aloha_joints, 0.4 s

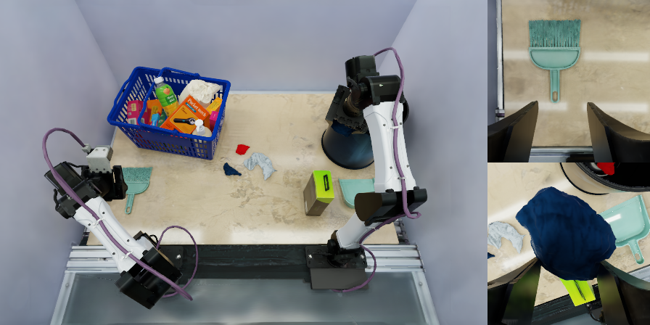R joints 6 95 118 -86 14 27, 332 -295 317, 45 -19 -87, -41 -91 -2, 62. L joints 48 49 49 -55 31 37, 187 406 192, 71 1 -71, 1 -100 0, 55. Camera -163 9 978, 48 -1 -88, 0 -100 1
[0.830, 0.857, 0.862, -0.966, 0.546, 0.641, 0.62, 0.106, 1.663, 2.068, -1.502, 0.241, 0.477, 0.71]

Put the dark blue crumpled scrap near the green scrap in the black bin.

[0.830, 0.857, 0.862, -0.966, 0.546, 0.641, 0.62, -0.075, 1.773, 2.274, -1.475, 0.128, 0.270, 0.67]
